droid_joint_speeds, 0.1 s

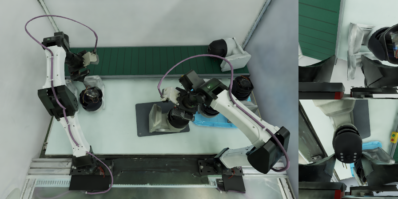R joints 37 78 76 -67 -9 -41, 214 -133 193, 19 35 -92, 97 -18 14, 73. L joints 12 124 130 -87 20 89, 437 379 186, 23 -30 -93, -96 -23 -16, 77. Camera -175 8 951, 51 2 -86, 1 -100 -2

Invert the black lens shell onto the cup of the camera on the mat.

[-0.13, 0.21, 0.13, -0.16, -0.20, -0.14, 0.62, 0.00, 0.00, 0.00, 0.00, 0.00, 0.00, 0.12]
